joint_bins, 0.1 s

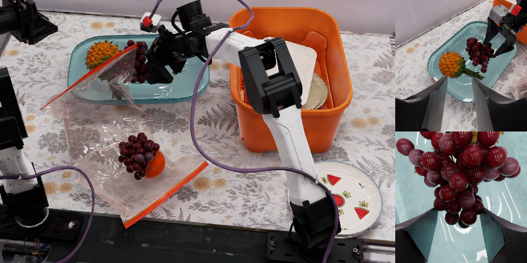R joints 35 133 107 -16 -36 -28, 434 109 97, 15 82 -55, 98 -18 1, 61. L joints 27 75 65 -18 66 26, 358 324 290, 74 -65 -19, -66 -76 2, 34. Camera -694 -139 1145, 66 8 -74, 12 -99 0

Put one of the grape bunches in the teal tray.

128 129 127 130 128 128 59 128 128 128 128 128 128 95
